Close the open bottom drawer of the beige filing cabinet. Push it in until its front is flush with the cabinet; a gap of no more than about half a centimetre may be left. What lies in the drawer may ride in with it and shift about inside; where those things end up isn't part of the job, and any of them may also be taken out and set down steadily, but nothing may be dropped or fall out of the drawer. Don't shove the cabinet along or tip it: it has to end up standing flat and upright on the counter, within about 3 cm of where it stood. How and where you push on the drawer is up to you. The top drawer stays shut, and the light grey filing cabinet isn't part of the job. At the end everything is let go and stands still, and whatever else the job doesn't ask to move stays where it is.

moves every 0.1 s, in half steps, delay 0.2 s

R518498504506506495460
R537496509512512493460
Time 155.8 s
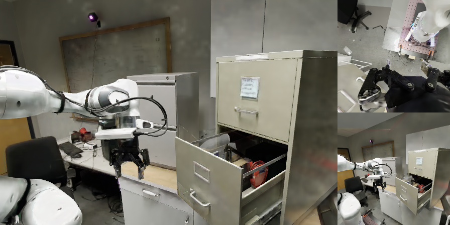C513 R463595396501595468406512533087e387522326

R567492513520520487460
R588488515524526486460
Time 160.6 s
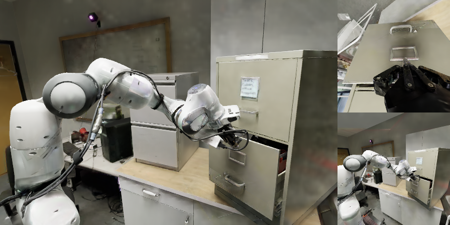C513 R572589443553580530453498588000e435514377

R569488545504498486500
R562488540503498488500
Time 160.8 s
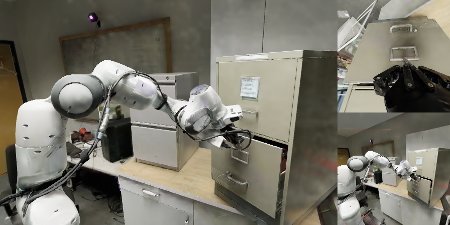C513 R575589446554578530453498588000e437515379

R557488537503498488500
R553486535501498489500
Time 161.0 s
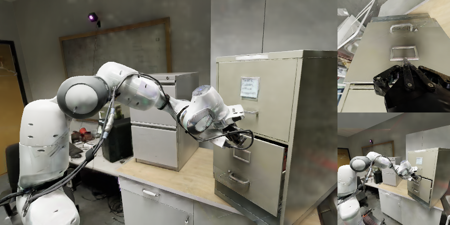C513 R578589448555578531453499588000e439516381

R550486531503498490500
R548486531503498490500
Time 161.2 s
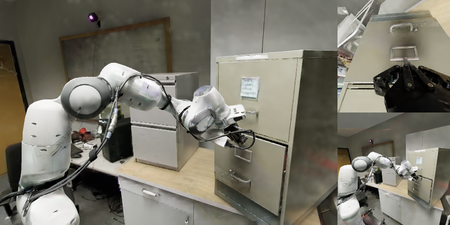C513 R580589449556577531453499588000e440517383

R546486530503498490500
R545486528501498492500
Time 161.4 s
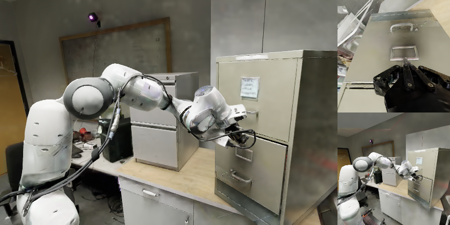C513 R581589450556577531453499588000e441518384

R544488529501498492500
R542488528502498493500
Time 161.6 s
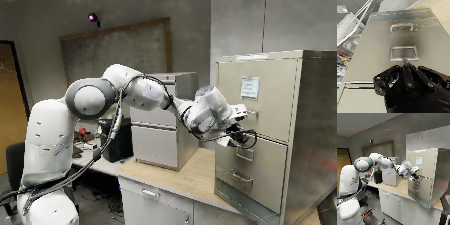C513 R582589450556577531453499588000e442518384

R542488528502498493500
R542488528502498493500
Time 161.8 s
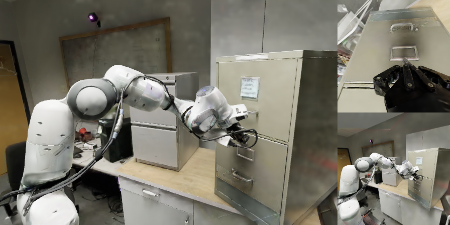C513 R583589451557576531453499588000e443519385

R541488526502498493500
R537488524501498494500
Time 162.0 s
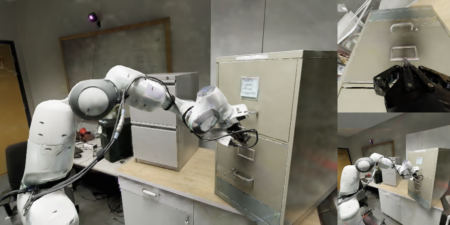C513 R584589452557576531453499588000e444519386

R535488521
R533486522501498494500
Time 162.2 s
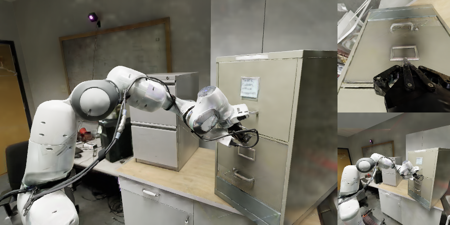C513 R585589452557576531453499588000e444520386

R533486522502498493500
R533488522502498493500
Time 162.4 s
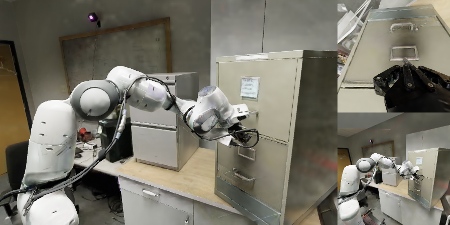C513 R585589452557576531453499588000e444520386

R535488521502498493500
R533486522502498493500
R533488522502498493500
R515488509502498493500
R493486495502498493500
R468482479502498493540
R446478464502498493540
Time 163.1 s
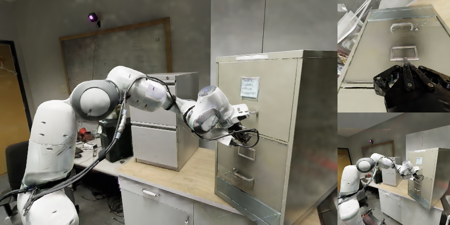C513 R585589452557576531453499588000e444520386

R436476461502498496540
R420462454500498497540
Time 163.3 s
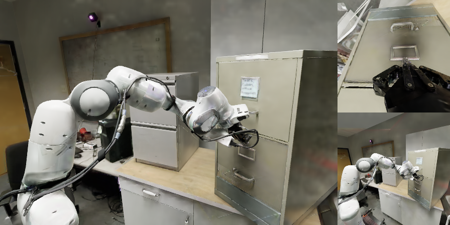C513 R585589451558575531453499588008e443519386

R409450450502498499540
R413444454502498499540
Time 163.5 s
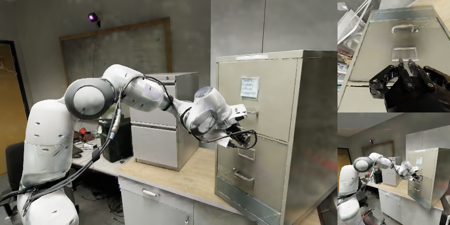C513 R582588449559575531453500588028e441517383

R418444458503498500540
R438462470501498502535
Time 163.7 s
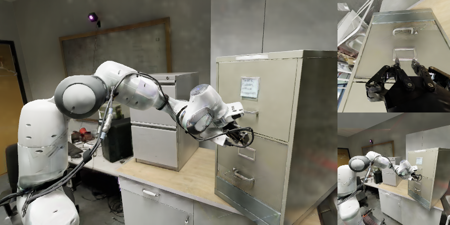C513 R578585446559575531453501588047e437515379

R454480480500498503525
R467494488500500503516
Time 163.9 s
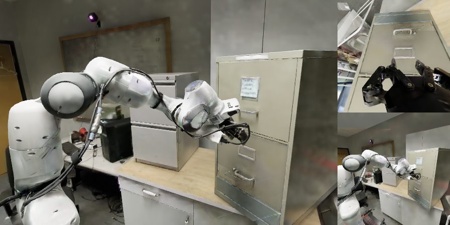C513 R573580443560574532453500588067e433513374

R477502493500500503506
R481502495
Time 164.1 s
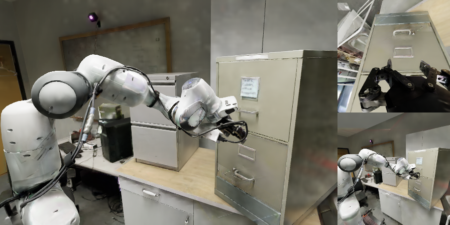C513 R571579442560574532453500588084e431512372

R483498495
R486494496
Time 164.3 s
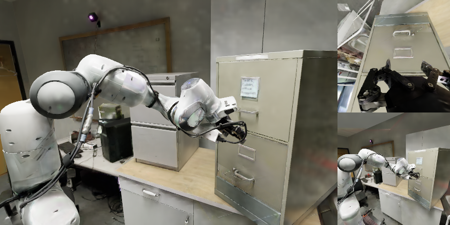C513 R570579442559574532453500588087e430512371

R489494496
R492496496
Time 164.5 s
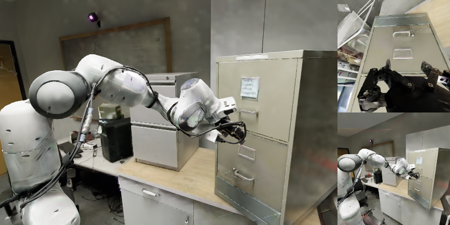C513 R570579442559574532453500588087e430512371

R496498498
hold
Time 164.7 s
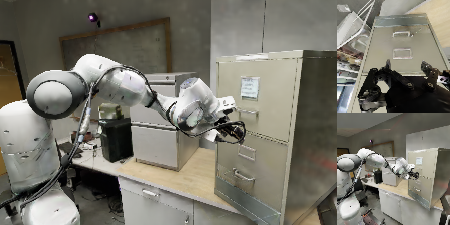C513 R569579441559574532453500588087e429511370

hold
hold
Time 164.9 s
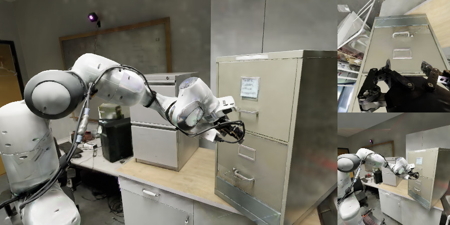C513 R568579441559574532452500588087e429511370

hold
hold
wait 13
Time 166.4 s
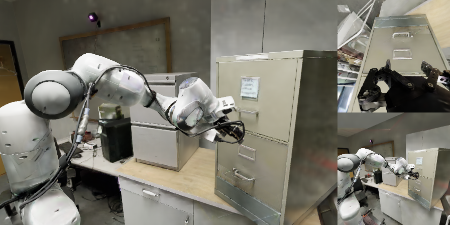C513 R568579441559575532452500588087e429511370

hold
hold
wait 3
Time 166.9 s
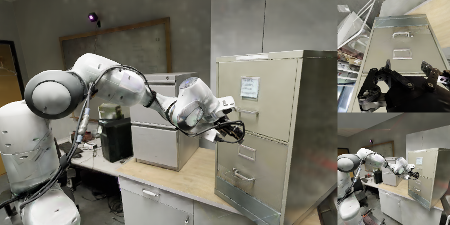C513 R568579441559574532452500588087e429511370

hold
hold
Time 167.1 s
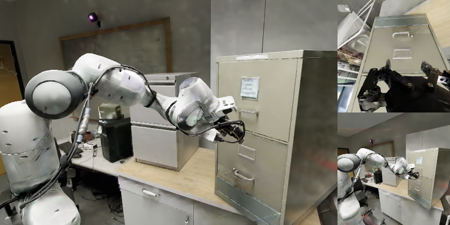C513 R569579441559574532452500588087e429511370

hold
hold
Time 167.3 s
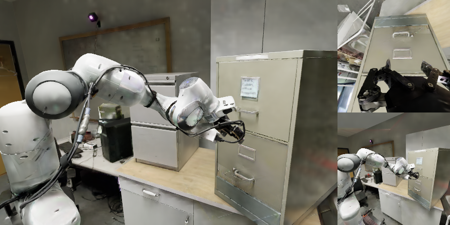C513 R569579441559574532452500588087e429511370

hold
hold
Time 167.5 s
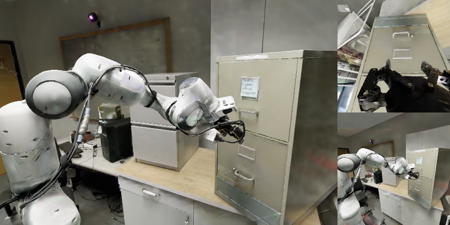C513 R569579441559574532452500588087e429511370

done
